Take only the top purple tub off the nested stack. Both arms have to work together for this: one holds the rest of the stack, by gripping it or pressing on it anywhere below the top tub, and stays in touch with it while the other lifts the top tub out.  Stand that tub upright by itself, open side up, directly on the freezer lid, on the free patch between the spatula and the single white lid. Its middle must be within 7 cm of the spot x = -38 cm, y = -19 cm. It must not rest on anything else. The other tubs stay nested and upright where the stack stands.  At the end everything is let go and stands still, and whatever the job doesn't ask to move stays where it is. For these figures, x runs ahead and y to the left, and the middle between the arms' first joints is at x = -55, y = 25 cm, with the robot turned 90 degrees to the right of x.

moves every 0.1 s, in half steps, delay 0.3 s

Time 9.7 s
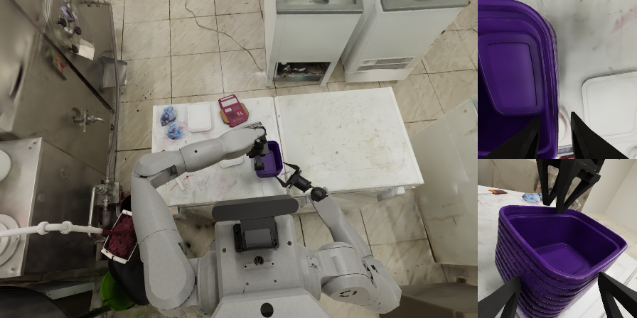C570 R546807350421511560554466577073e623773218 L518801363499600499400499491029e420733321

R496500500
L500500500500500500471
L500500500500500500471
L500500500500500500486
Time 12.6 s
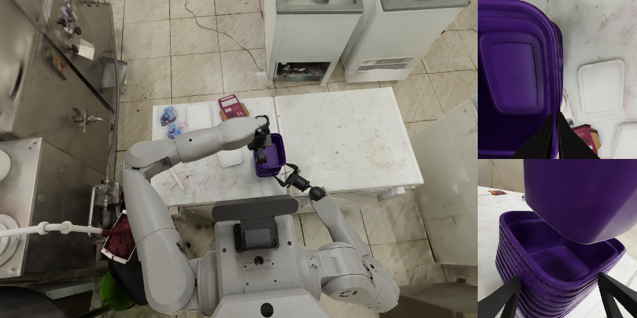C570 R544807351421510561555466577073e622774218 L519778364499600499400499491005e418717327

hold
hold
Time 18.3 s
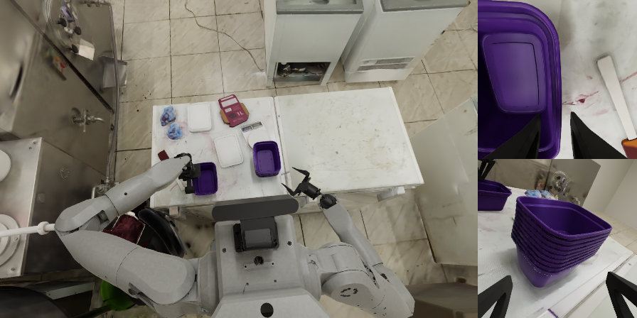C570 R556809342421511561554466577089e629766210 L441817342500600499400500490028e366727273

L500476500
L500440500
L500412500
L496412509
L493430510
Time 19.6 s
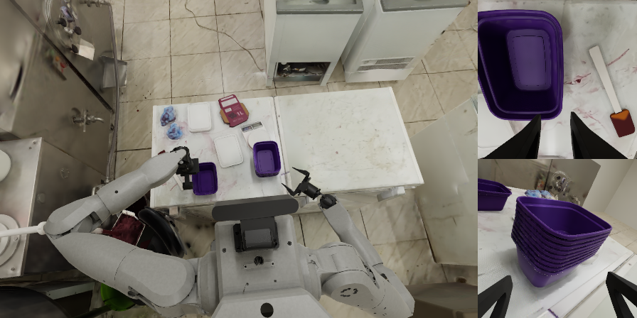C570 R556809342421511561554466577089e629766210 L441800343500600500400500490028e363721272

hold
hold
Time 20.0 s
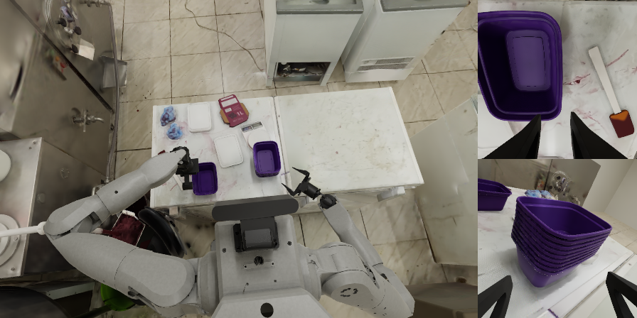C570 R556809342421511561554466577089e629766210 L441800343500600500400500490028e363721272

hold
hold
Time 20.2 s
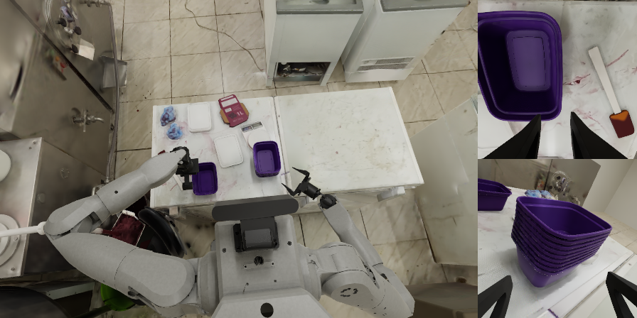C570 R556809342421511561554466577089e629766210 L441800343500600500400500490028e363721272

hold
hold
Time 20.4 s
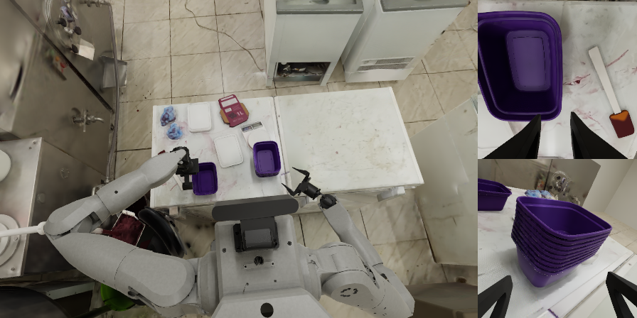C570 R556809342421511561554466577089e629766210 L441800343500600500400500490028e363721272

done
